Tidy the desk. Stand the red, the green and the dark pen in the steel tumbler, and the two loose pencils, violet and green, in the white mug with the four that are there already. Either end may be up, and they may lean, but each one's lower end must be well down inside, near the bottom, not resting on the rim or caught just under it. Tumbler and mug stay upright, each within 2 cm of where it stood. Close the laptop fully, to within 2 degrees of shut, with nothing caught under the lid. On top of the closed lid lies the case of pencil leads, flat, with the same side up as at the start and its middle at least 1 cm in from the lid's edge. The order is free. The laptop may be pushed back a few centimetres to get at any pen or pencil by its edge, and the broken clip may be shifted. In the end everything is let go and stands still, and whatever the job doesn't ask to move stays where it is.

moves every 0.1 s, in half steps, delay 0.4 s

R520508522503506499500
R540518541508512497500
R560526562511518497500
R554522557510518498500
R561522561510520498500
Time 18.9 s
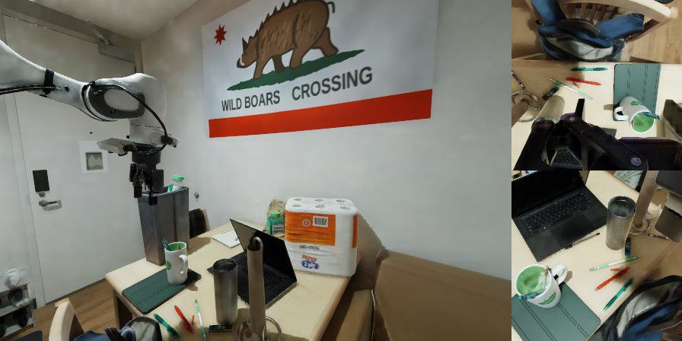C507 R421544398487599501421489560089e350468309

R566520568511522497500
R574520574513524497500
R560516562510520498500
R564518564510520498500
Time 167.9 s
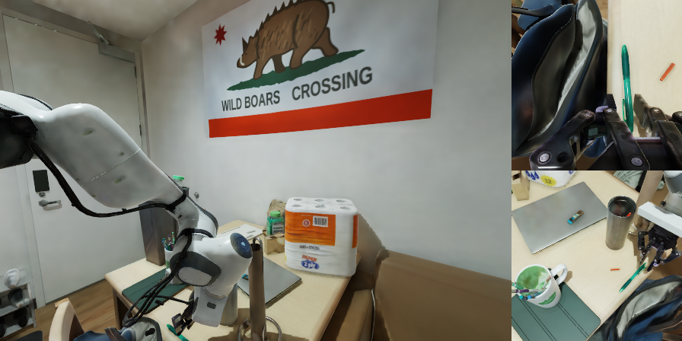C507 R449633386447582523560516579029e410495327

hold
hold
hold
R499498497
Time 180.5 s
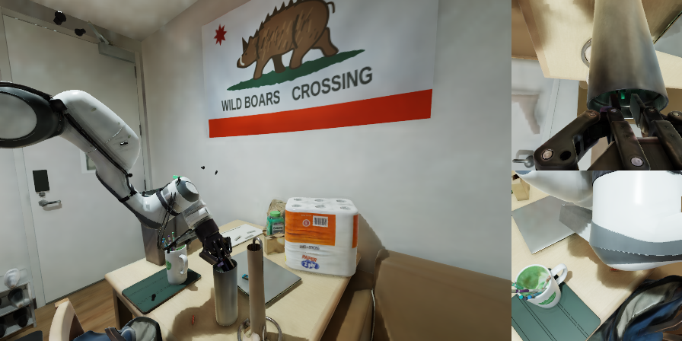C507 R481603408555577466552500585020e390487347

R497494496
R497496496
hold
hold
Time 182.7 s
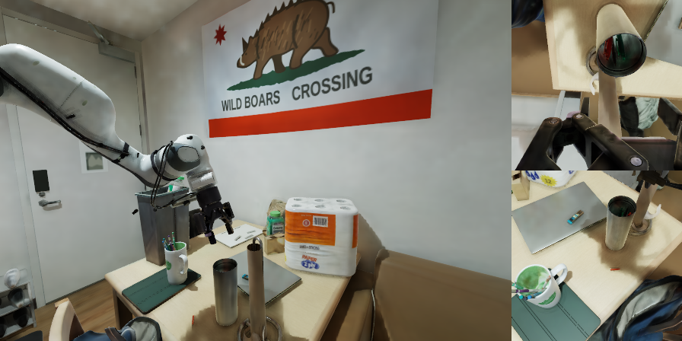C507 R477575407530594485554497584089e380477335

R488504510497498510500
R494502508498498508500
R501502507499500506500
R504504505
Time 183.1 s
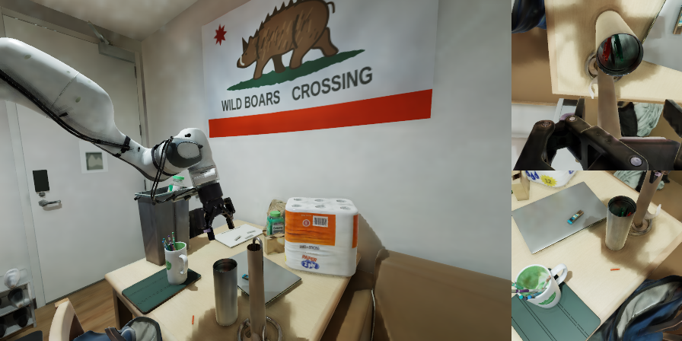C507 R476574407527595486553497585089e379476334

R505504503
R503504504
R499500502
hold
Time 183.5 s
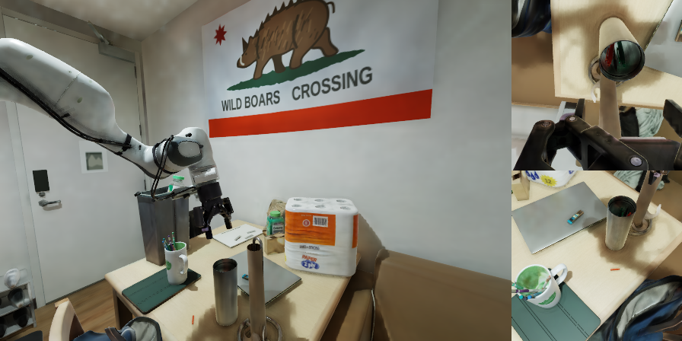C507 R475574408524596485552500585089e380477334

R496496498
R497498496
R497498496
R497498496
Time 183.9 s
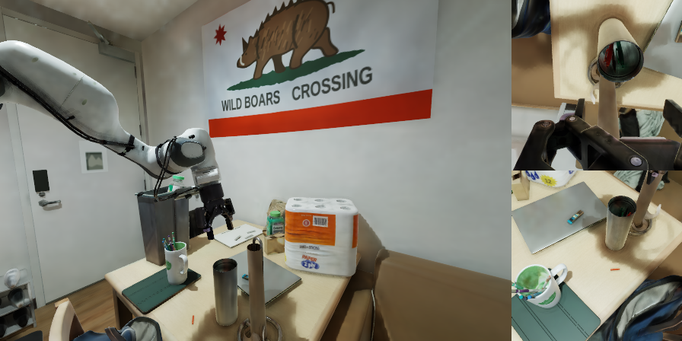C507 R476575409523596485552500585089e381477335

R497498496
R497498496
R497498496
R497498496
R497498496
R497498496
R497500496
R497500496
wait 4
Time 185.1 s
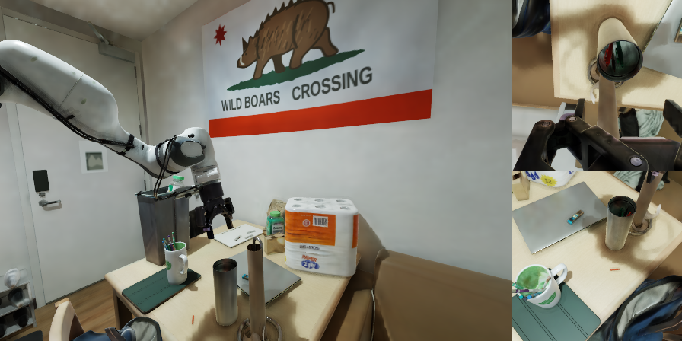C507 R476575409523596485552500585089e381477334

hold
hold
hold
hold
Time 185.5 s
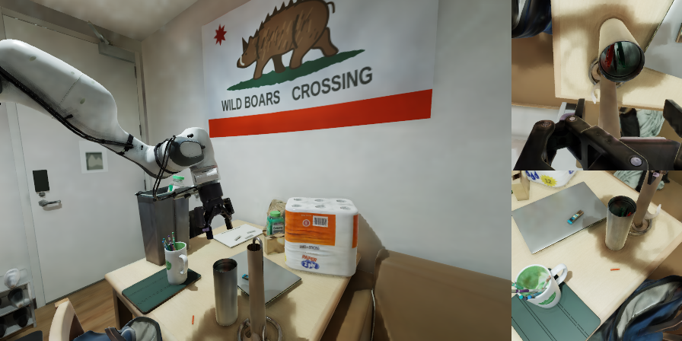C507 R475575408523596485552501585089e381477334

done
